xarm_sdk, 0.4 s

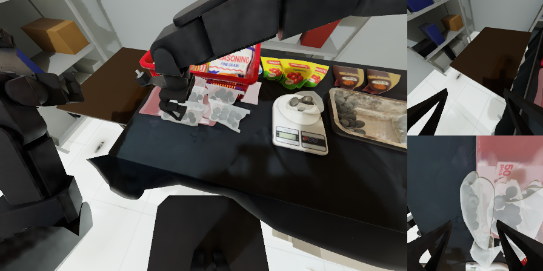R 498 95 74, 2 1 -100, 99 -17 1, 81. L 497 421 147, 75 38 -54, 34 -92 -18, 99. Base. Camera 217 25 380, 51 0 -86, 1 -100 0
right.set_servo_cartesian([497.8, 94.9, 74.1, 179.2, -0.8, 80.3])
right.set_gripper_position(684)
left.set_servo_cartesian([496.8, 421.4, 146.6, -161.4, -55.2, 4.7])
left.set_gripper_position(842)
base.move(0.0, 0.0, 0.0)

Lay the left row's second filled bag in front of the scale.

right.set_servo_cartesian([486.7, 99.1, 58.4, 179.0, -1.0, 80.9])
right.set_gripper_position(696)
left.set_servo_cartesian([497.0, 421.4, 146.6, -161.5, -55.1, 4.7])
